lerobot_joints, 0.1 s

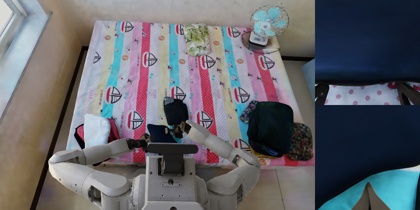R joints -28 -46 62 107 8 -40 57, 416 -76 40, -2 35 -94, 100 9 1, 0. L joints 37 62 -91 -114 40 13 4, 352 90 29, 26 -68 -68, -93 -36 0, 89. Camera 20 55 1391, 43 0 -90, 2 -100 1
{"right_j1.pos": -27.5, "right_j2.pos": -46.5, "right_j3.pos": 62.1, "right_j4.pos": 107.0, "right_j5.pos": 8.0, "right_j6.pos": -39.8, "right_j7.pos": 57.1, "right_grip.pos": 0, "left_j1.pos": 37.0, "left_j2.pos": 62.4, "left_j3.pos": -90.5, "left_j4.pos": -114.1, "left_j5.pos": 40.1, "left_j6.pos": 13.2, "left_j7.pos": 4.0, "left_grip.pos": 99}

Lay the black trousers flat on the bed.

{"right_j1.pos": -27.4, "right_j2.pos": -47.8, "right_j3.pos": 61.8, "right_j4.pos": 106.4, "right_j5.pos": 6.8, "right_j6.pos": -37.8, "right_j7.pos": 56.9, "right_grip.pos": 0, "left_j1.pos": 36.6, "left_j2.pos": 64.2, "left_j3.pos": -90.9, "left_j4.pos": -114.6, "left_j5.pos": 39.5, "left_j6.pos": 11.4, "left_j7.pos": 4.9, "left_grip.pos": 100}
